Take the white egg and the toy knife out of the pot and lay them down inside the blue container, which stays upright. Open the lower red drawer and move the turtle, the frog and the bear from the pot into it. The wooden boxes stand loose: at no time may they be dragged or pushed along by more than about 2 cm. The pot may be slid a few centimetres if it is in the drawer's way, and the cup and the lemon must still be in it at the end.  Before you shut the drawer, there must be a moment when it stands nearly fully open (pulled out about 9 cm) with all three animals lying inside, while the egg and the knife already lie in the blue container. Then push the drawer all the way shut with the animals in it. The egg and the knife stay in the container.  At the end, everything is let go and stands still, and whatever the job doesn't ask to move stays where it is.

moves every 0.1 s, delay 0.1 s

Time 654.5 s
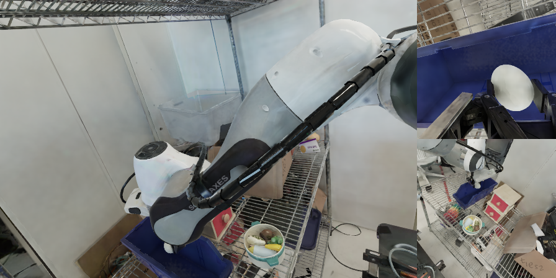C521 R440621362478596518561528426048e558519305

R483536515501497502490
R484534514501497502490
R485531514501497502490
R486529513501498502490
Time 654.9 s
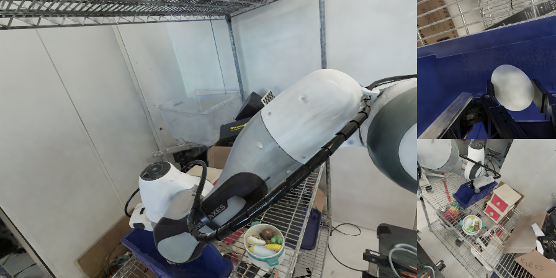C521 R437633364477596517561528426048e555532306

R488526512
R491523510
R494519509
R496515508
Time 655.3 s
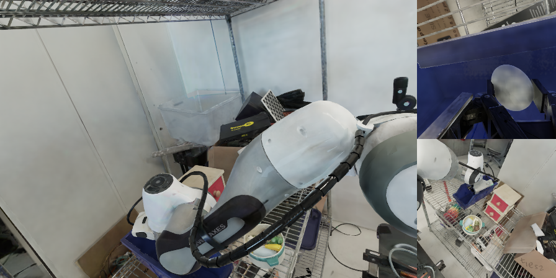C521 R434641366476595518561530426048e553543305

R498510508
R500508507
R501507506
R502508505
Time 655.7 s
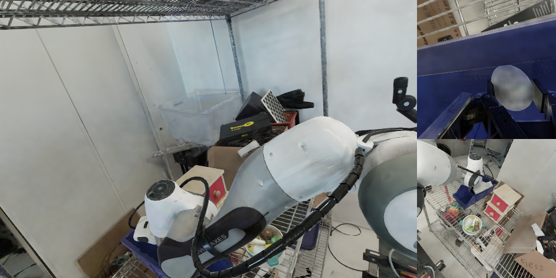C521 R433645366475595519561531427048e552549305

R503509504
R503509504
R503506504
R503503505
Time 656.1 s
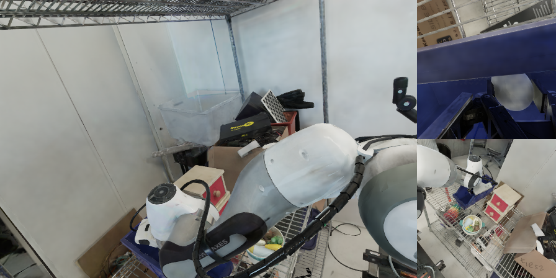C521 R433648366475595519561531427048e552551304

R503501505500498499521
R503499505500498499521
R503499504499498499521
R503499504499499499514
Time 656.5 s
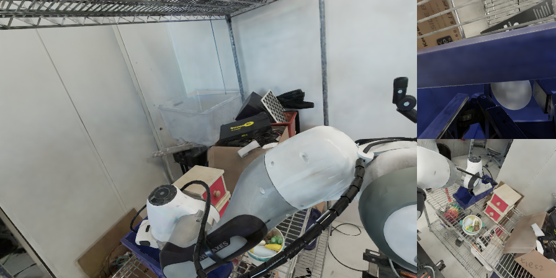C521 R433648367475595519561531427058e552552304

R502500502499500499505
R502501501
R501502500
hold
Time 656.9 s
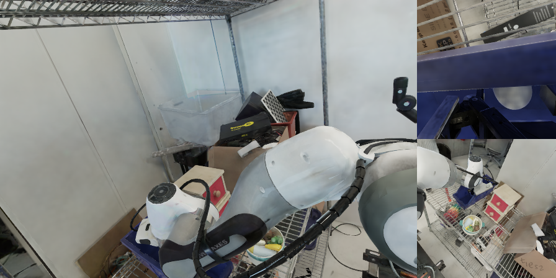C521 R434648367476595519562530428068e552552304

hold
hold
hold
hold
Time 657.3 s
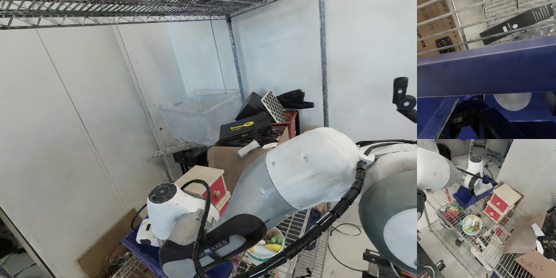C521 R434648367475595519562530428068e552552304

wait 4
R504486498
R508473495
R513452491
R518435487
R524424483
R528421479
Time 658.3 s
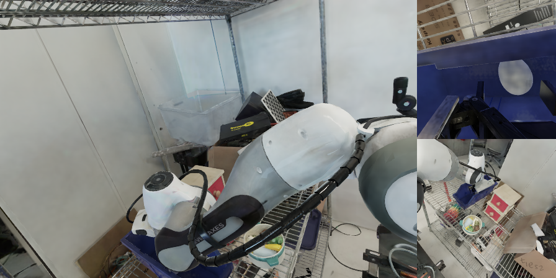C521 R434637368475595519562531428068e553541305

R534427475
R539436473498502499500
R549455472496510501500
R557470472494517502500
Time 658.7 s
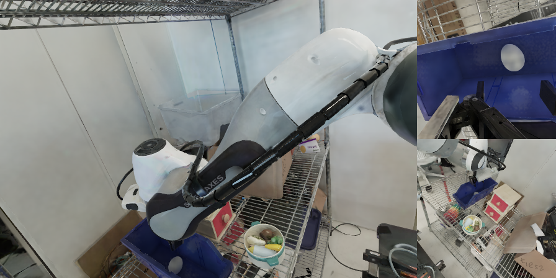C521 R438615365475595519562531428068e559519305

R562484473493522503500
R564491473493523504500
R554494478495519504500
R554493478496519504500
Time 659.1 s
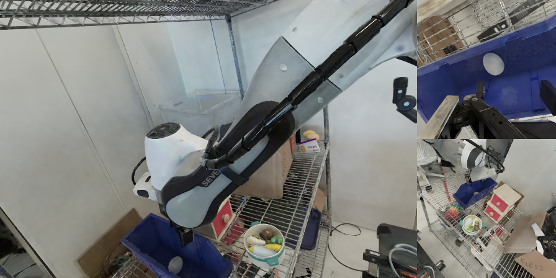C521 R451610360476596517547526416068e566503303

R555492478496521504500
R547492480496517504500
R549492482496519505500
R551492484495522505500
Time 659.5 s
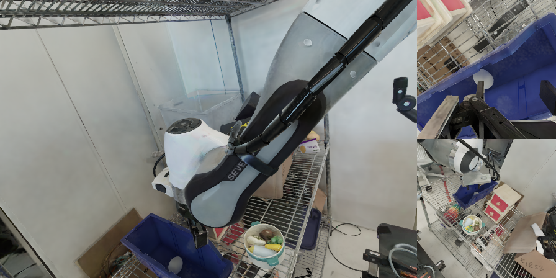C521 R463609357477596516530523408068e572494300

R551495491495525506500
R549497496494526507500
R543500504495526508500
R537503510495526509500
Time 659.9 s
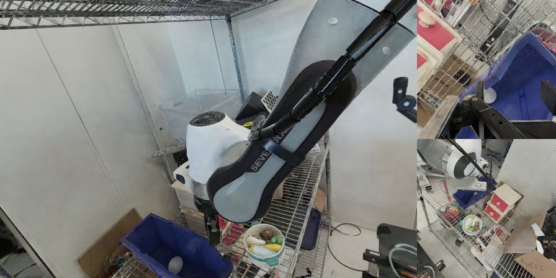C521 R475609357477596516507518402068e577488298

R529506518496526510500
R523509523496526510500
R518511529496526510500
R513514533496526510500
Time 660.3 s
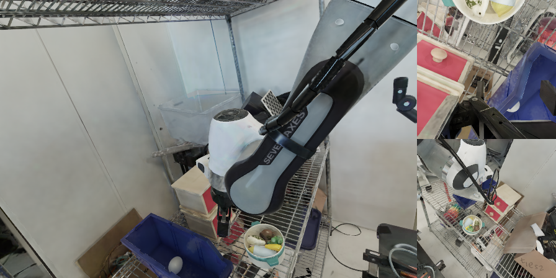C521 R483611365474595518481513403068e580487299

R509518535496526511500
R505520537496526511500
R500523537496524510500
R497524538496522509500
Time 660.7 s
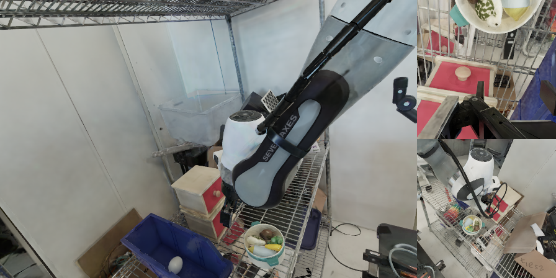C521 R488615376471594520456506410068e580490303

R493528538498515507491
R490531539500509505491
R489526531501505504493
R486528530501504503494
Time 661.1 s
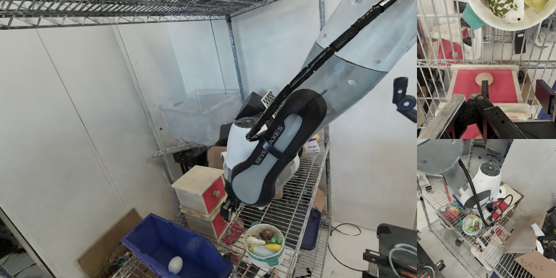C521 R488623386470593521444501417059e577497309

R485528528501502503494
R485526525501502503494
R486525522
R487522518
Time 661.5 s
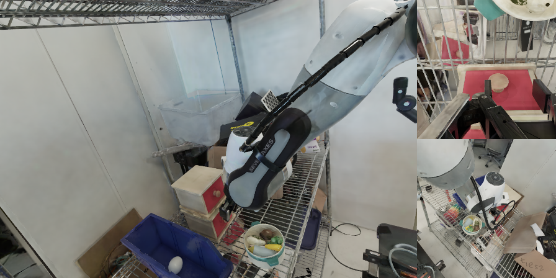C521 R486630394470593522442500419053e574506315

R489517513
R490514510
R491512507
R492511505
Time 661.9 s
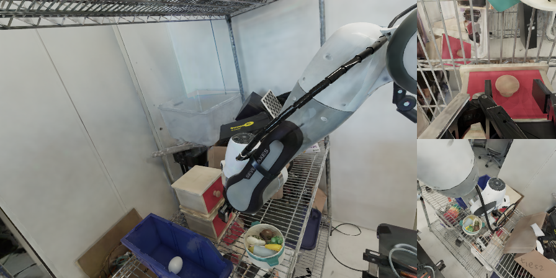C521 R484636398469592523441500419052e573512317

R493508503
R494508502
R494508501
R494509501
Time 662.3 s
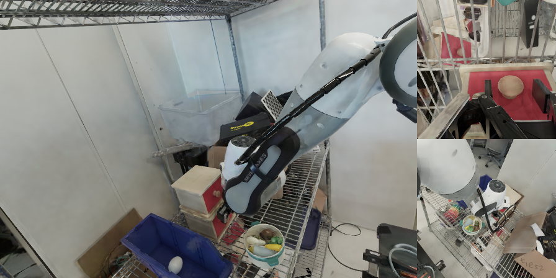C521 R483638400468592523441500419052e572515318

R494509500
R494507499
R495505498
R496503498
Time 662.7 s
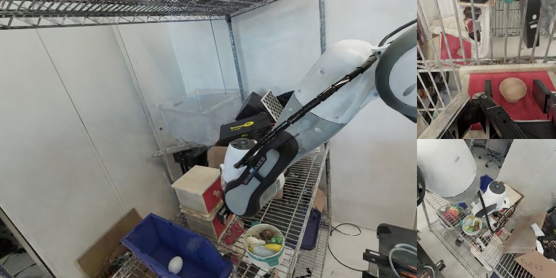C521 R482640400468592523441500419052e571518319

R496501497
R497501497
R497501497
R499501498
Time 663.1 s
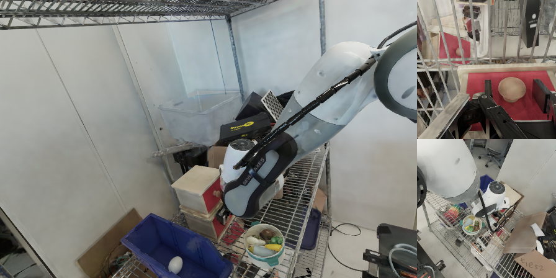C521 R481640400468592523441500419052e571518319

hold
hold
hold
hold
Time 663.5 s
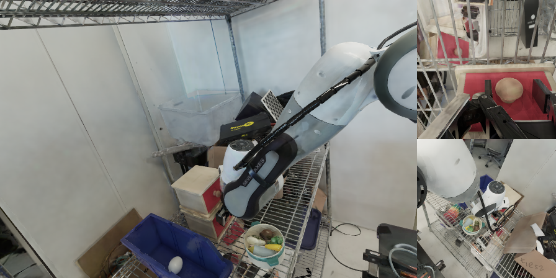C521 R481640400468592523442500419052e571518319

R500500502500500500490
R500500503500499500490
R500500503500500500460
R500500502500500500460
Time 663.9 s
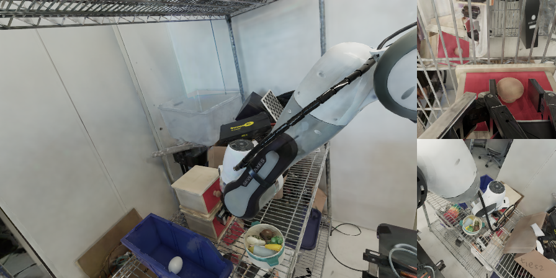C521 R481640400468592523442500418041e571519319

R500500501500500500460
R499500500500500500468
R499500500500500500468
R499500500500500500468
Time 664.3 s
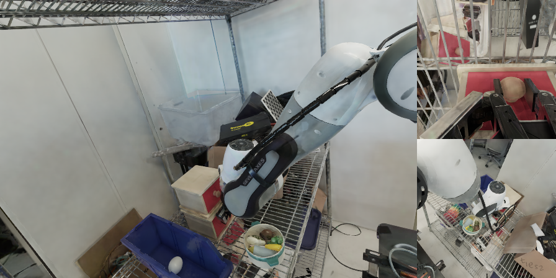C521 R481640400468592523442500418032e571518319

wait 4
R505500497
R510500493
R521500486
R531500478
R539500472
R543500470
R540500472
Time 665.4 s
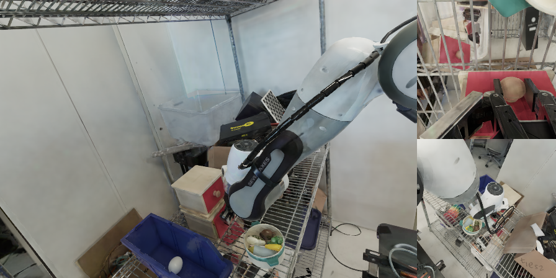C521 R485640398468592523442500418032e573515319

R538500474
R534500476
R532500478
R529500480
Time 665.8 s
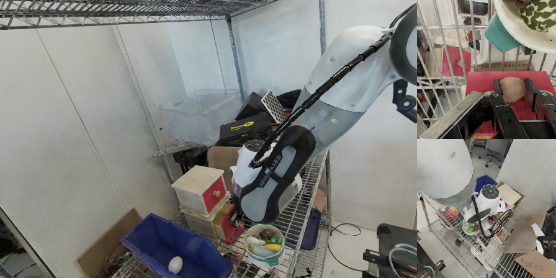C521 R491640393468592523442500418032e575510318

R525500483
R523500484
R522500484
R523500484
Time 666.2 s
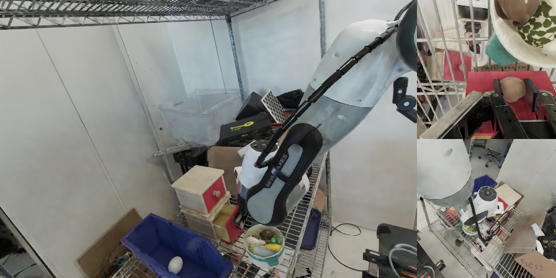C521 R494640391468592523442500418032e577508318

R523500484
R521500485
R519500487
R516500489
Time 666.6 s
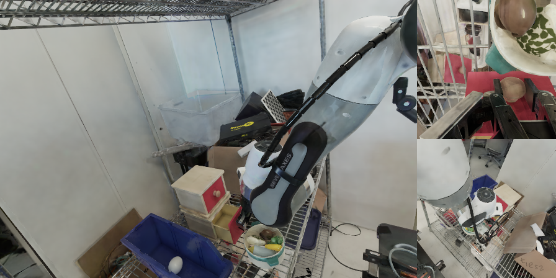C521 R496640389468592523442500418032e577507318

R515500490
R514500490
R514500490
R513500491
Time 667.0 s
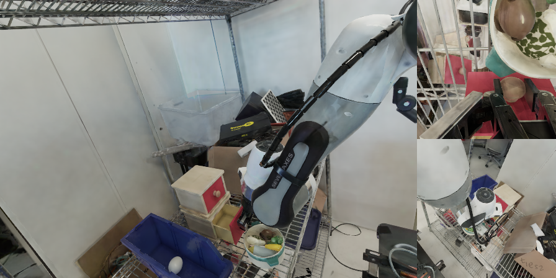C521 R497640389468592523442500418032e578506318

R510500493
R506500495
R503500498
hold
